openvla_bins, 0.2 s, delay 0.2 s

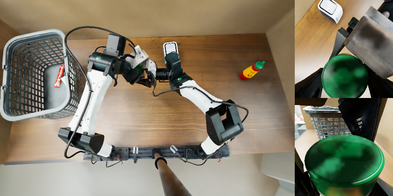R -48 -114 746, -97 -1 25, 7 -97 23, 68. L -50 -125 699, 44 -5 90, 58 78 -23, 67. Camera 905, -2 -29 -96

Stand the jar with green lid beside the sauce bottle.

128 128 128 128 128 128 67 127 129 129 127 128 127 67
